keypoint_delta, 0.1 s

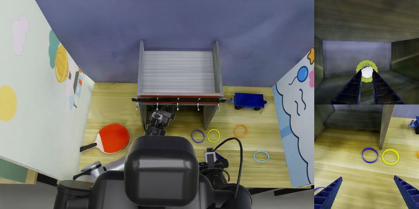R 194 1152 261, -12 59 80, 99 0 15, 103. L 37 1022 507, 33 -37 87, 93 0 -36, 22. Camera 1255, -1 91 41, 100 2 0

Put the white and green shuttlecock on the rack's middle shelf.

L504506521480500506520499491
